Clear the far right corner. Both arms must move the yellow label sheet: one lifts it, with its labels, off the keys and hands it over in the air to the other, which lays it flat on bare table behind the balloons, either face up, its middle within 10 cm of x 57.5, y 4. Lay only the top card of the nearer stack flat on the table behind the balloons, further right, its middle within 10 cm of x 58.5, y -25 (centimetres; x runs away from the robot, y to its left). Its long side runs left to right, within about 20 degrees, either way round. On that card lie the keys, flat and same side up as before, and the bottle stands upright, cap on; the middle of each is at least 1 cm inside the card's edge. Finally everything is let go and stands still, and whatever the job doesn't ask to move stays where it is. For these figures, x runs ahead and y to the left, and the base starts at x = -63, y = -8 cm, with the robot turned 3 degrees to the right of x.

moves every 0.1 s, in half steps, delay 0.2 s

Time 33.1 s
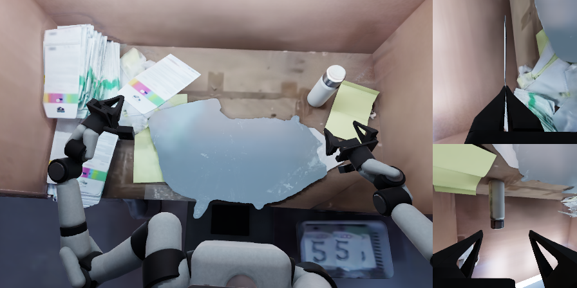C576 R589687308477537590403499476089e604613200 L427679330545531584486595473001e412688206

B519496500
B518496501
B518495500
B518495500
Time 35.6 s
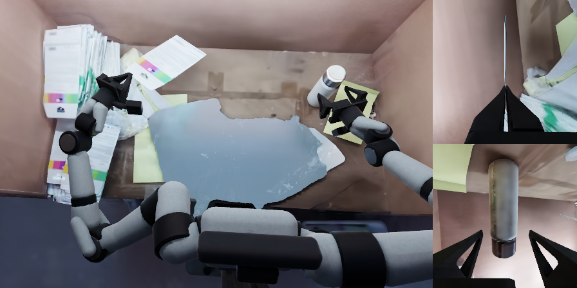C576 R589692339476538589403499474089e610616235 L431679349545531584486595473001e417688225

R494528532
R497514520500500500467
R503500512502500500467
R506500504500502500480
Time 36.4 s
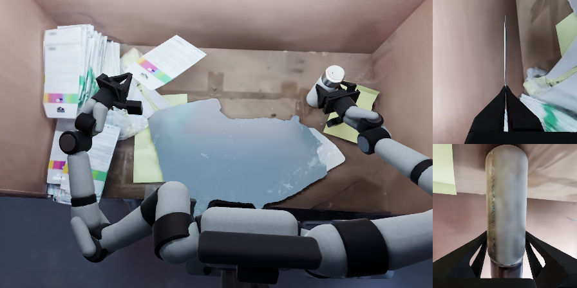C576 R587696348476538589403500474065e611620243 L431679349545531584486595473001e417688225

R504498502
R504484502
R502468502
R498446502500502500490
R494420508502504500490
R491394519506508500490
R490380527508512500490
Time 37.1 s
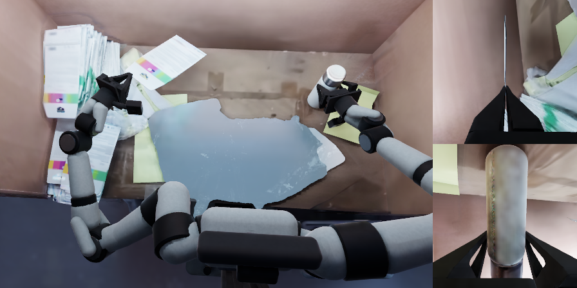C576 R588694347477542588403499476065e610618241 L431679349545531584486595473001e417688225

R486386527510510499490
R487402523508508500490
R493440510506506500490
R496462504506502500490
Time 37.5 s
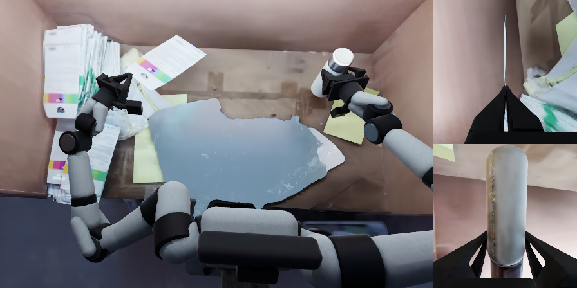C576 R586678351484541590401500483065e609613235 L431679349545531584486595473001e417688225

R496476502
R498478502
R498478502
R498478502
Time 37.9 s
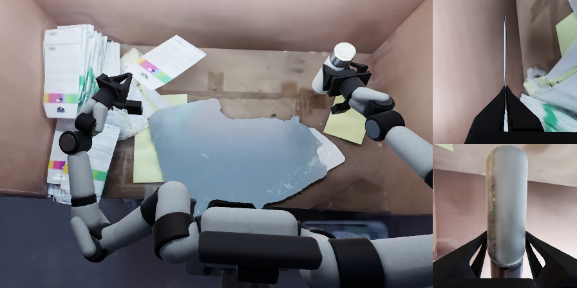C576 R586675351486541590401500485065e608611234 L431679349545531584486595473001e417688225

R496478504
R496484504
R496490502
R498494500
R500496500
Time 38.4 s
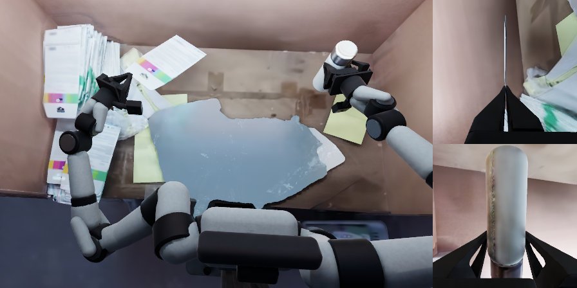C576 R586673352486539591401500485065e608611234 L431679349545531584486595473001e416688225

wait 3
L529502508500506500500
L557506519500512500500
L549504515500510500500
L543498516500508500500
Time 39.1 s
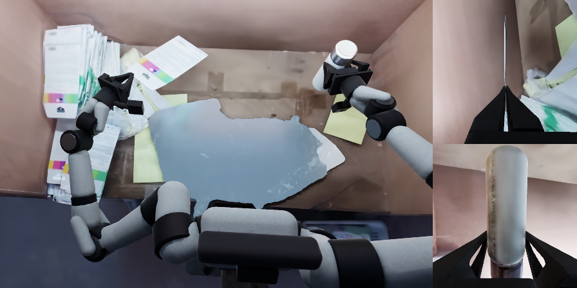C576 R585672352486539591401500485065e608611233 L434680349547531582485595473001e416687226

L555500519500512500500
L573506522500516500500
L543498516502508502500
L541496516502508502500
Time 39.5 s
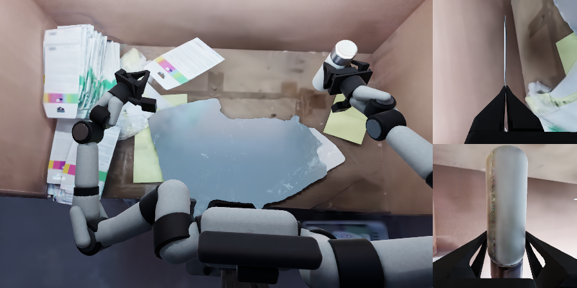C576 R585672352486539591401500485065e608611234 L446682352555532577483595473001e414684230

L555500519502512500500
L571504522502516500500
L541496516502508500500e496486528
L539494516502508502500e498484530
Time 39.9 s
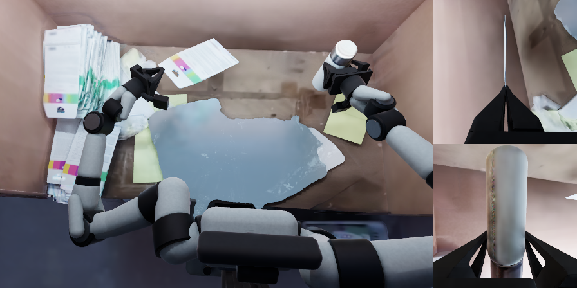C576 R585672352486539591401500485065e608611234 L457683356561532573481595474001e412680236

L555498521502510500500
L569504522500514500500
L537488518504508502500
L535484520506508502500
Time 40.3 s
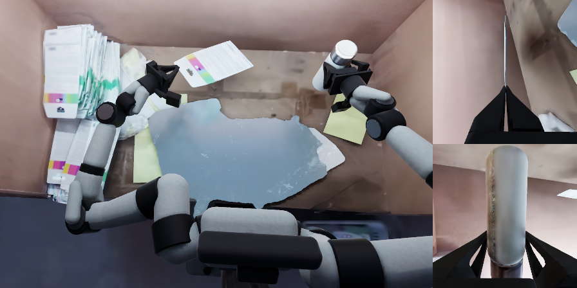C576 R585672352486539591401500485065e608611234 L469686358567532567479595475001e411676243

L550496525504510500500
L569498524502514498500
L541484518504508498500
L543486518504510500500
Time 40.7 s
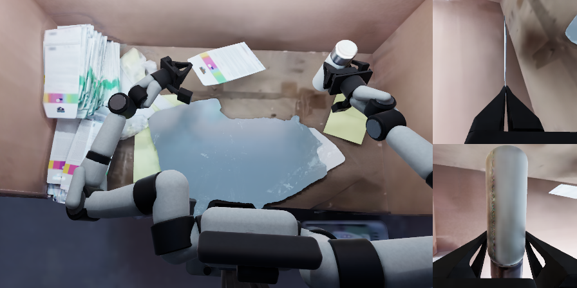C576 R585672352486539591401500485065e608611234 L479687362572533562477595477001e412674251

L557502519502514500500
L575504520500516498500
L545494514502508500500
L545494514502510500500
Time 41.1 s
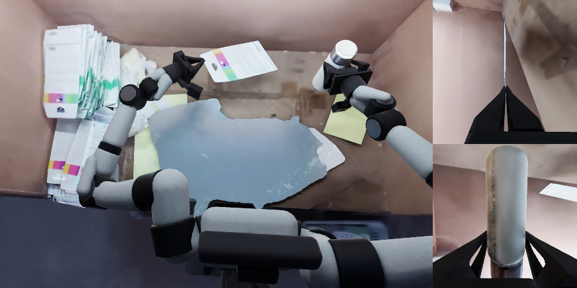C576 R585672352486539591401500485065e608611234 L489688365577531556475595480001e417677259

L557508517500514500500
L575512518500516498500
L575514516502516498500
L573516516502516498500e549504547
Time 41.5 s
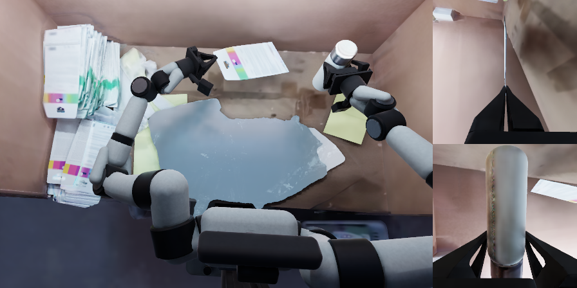C576 R585672352486539591401500485065e608611234 L499689369581531550474595482001e424680267

L573520514502516496500e553502547
L573518512504516494500
L571520514504516494500
L575524510502518494500
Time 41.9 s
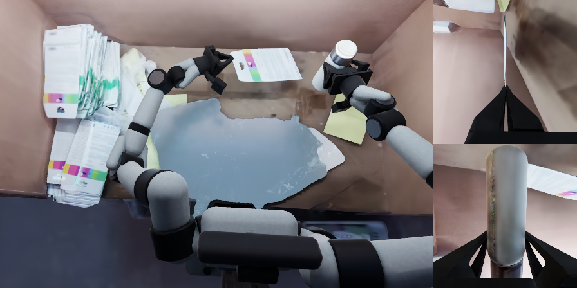C576 R585672352486539591401500485065e608611234 L512695372586531541473595485001e434682276

L548510505502512496500
L548508505502510496500
L556522507504512496500
L556526507502512496500
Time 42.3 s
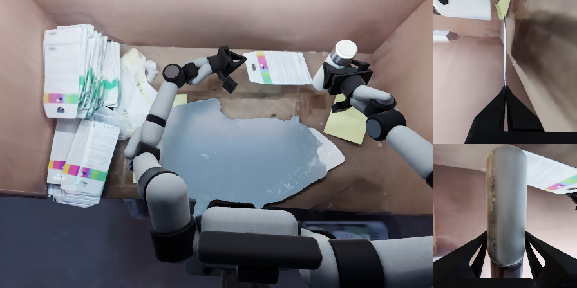C576 R585672352486539591401500485065e608611234 L523700374590529534474596489001e446683283

L550522501500508494500
L536526502502504496500
L526528501
L522528499
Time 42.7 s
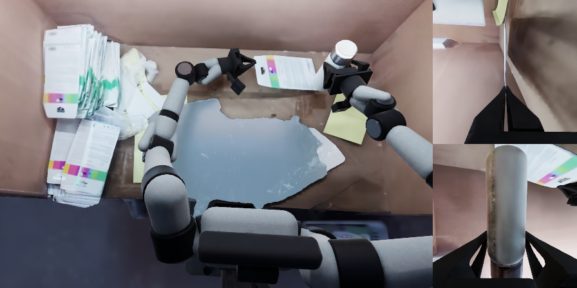C576 R585672352486539591401500485065e608611234 L532707374592527528474596491001e455683288

L512522499496502506517
L506520498495500514517
R475510515 L502516500495500522512
R452520529 L502518498493502526500e490478509
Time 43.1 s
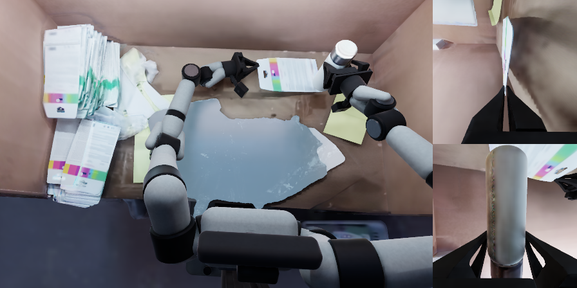C576 R585672352486539591401500485065e608611234 L535713374592529527472596490010e459683289

R455520525 L498512502495500518500e492478508
R453524523 L498504506497498514500
R454524529 L494518504495498516500
R440530535 L498522500493498520500
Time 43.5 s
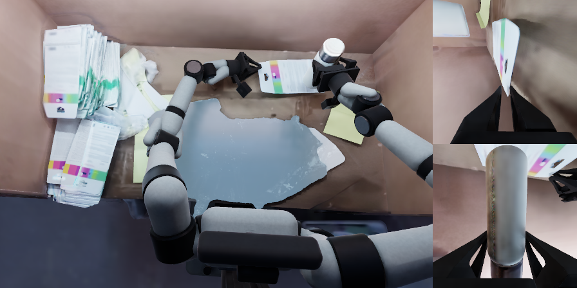C576 R578675356485538591401500484065e607612240 L537715374587542524459591488016e458680290

R455522523 L500508502497498512500
R463522522 L500504502498500508500
R464524530 L498508502499500510500
R444530537 L500510502497500514500
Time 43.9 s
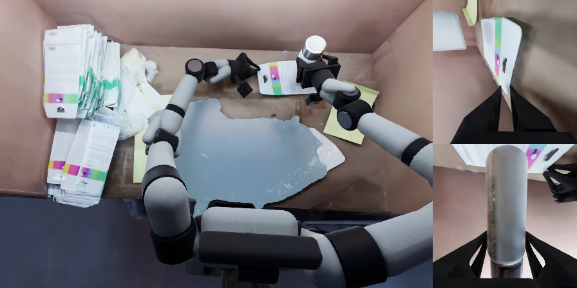C576 R568679361485539591401500483065e606615249 L536719374582552523450585485016e458678291

R453524521 L500510500496500508500
R461530516 L486502499
R465538520 L476498493
R463540520 L473500491
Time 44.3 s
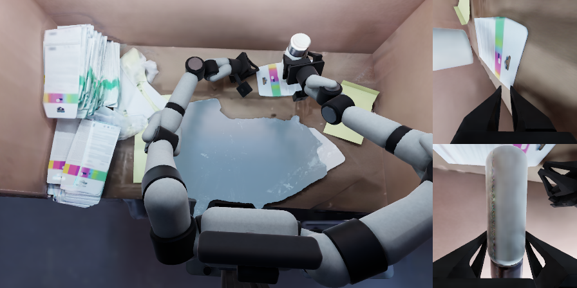C576 R559683366485538591401500483065e603618257 L535721374579557522445582484016e458677292

R458548508 L461490488
R470550506 L451480481
R488542503 L447460485
R496532498 L451450489
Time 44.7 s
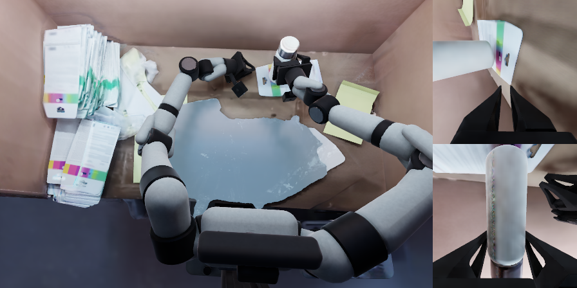C576 R553691369486539591401499485065e601623264 L530717372579556522446583484016e452676290

R502520500 L465450490
R504510502500500498525 L465448488508502506500
R502508500500500498525 L463442484515504509500
R500508498500500498519 L473460487510502507500
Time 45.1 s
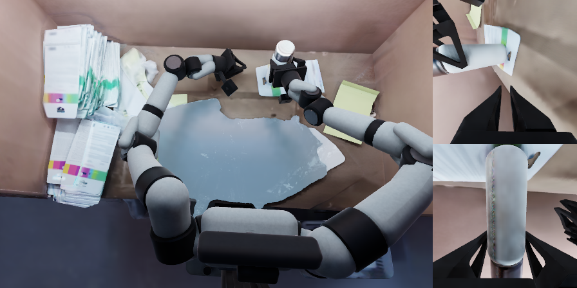C576 R551695370486539591401499485067e600626266 L521708369579557522445582485016e442673286

R502516494 L473470485515504509534
R504518494 L471468478525510513534
R508508465 L466460472531512516521
R511492439 L463460476529510514500e454466473
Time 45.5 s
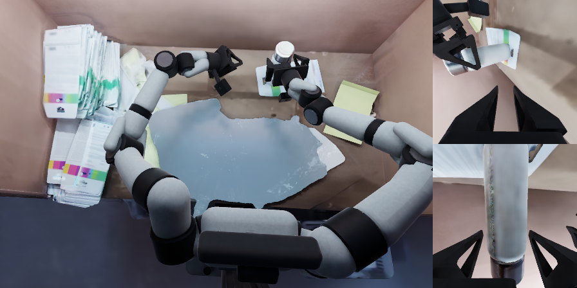C576 R551694370485537592401498485088e601625266 L516698366577559526440580497038e435668283

R509488449 L475476485519506509500e471474482
R526476461498506502500 L475478487517506509500
R531478446494508504500 L477470479523510511500
R527482446494506504500 L483468481520508507500
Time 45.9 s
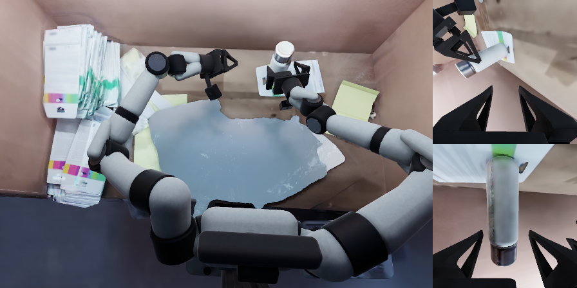C576 R551693362485538591401499484088e603622261 L510692362573561531433573514050e427663278

R546488463486514509500 L473468481521508509500
R560488469481522517500 L471468474525512513500
R566486470479526519500 L466460470531514516500
R569482476479526521500 L466458470531512516500
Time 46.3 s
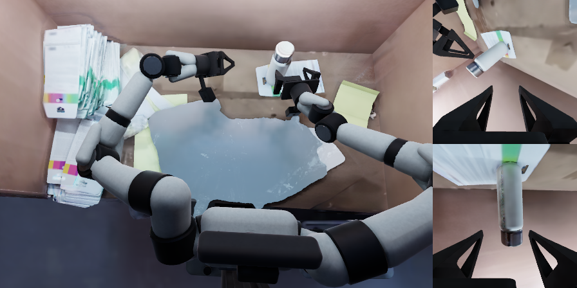C576 R558689354490543590401493492088e606617252 L506685358572560536430565530050e422659274

R565484474479524521500 L466462468529512514500
R567486474479524521500 L464464472529512514500
R563486473477524521460 L466464472529512514500
R563484475477526521460 L468462472531512514500
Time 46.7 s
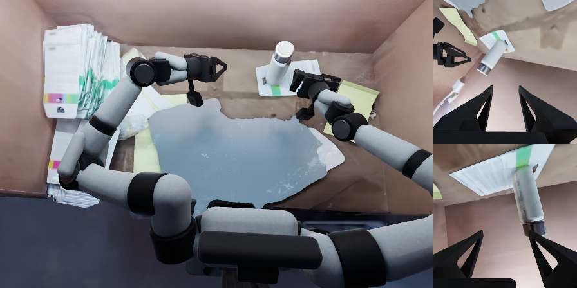C576 R572685350499554584403480512088e608614242 L500675352569559543428548550050e415653267

R561488481479528519464 L471468476527512513500e478440455
R561496487481530519485 L473476479521510511500e482436459
R550508493481530519500 L483488487510504507500
R540514498483532517500 L496494494
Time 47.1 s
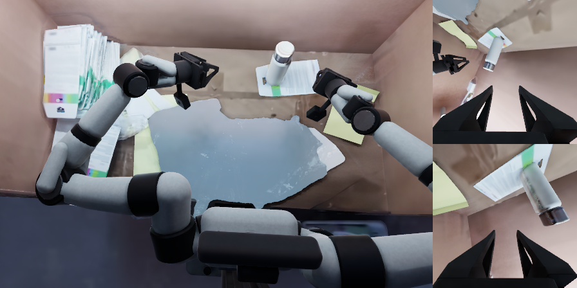C576 R582682346504566575411469532040e609611235 L494667347568555548430530564050e411644260

R530518500483532517500
R528524500481532517500
R526522503481530517500
R526522503483530517500
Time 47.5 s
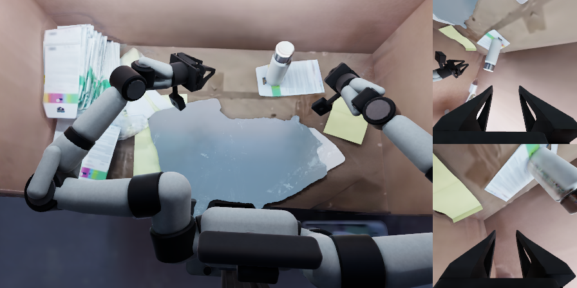C576 R590682347511574566425463554038e609611235 L492667346566556549429526566050e410640257

R526524503483532517500
R526524503481532517500
R524522503481530517500
R524522503483530517500
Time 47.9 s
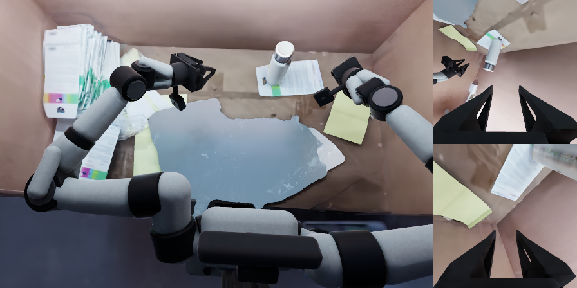C576 R596685348515582555443462573038e609612239 L492667346567556549429526566050e410640257

R524524503481532517500
R522524503481532519500
R520522503483530519500
R522524501481530517500
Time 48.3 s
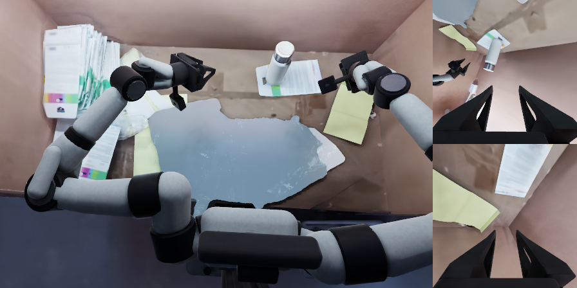C576 R602687350516590541466466587038e609614244 L492667346567556549429526566050e410640257

R524524501481532517500
R520522503483530517500
R520522503483530517500
R522524501481530519500
